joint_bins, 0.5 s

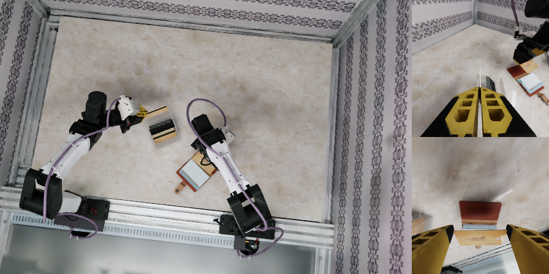R joints 31 97 68 -62 -2 67, 238 -144 74, -5 1 -100, -57 -82 2, 84. L joints -11 89 49 0 46 24, 348 102 150, 36 -81 -46, -88 -46 11, 0. Camera 55 -150 1451, 18 2 -98, 11 -99 0

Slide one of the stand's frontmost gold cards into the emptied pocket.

127 128 126 129 128 129 219 129 133 130 128 129 125 0
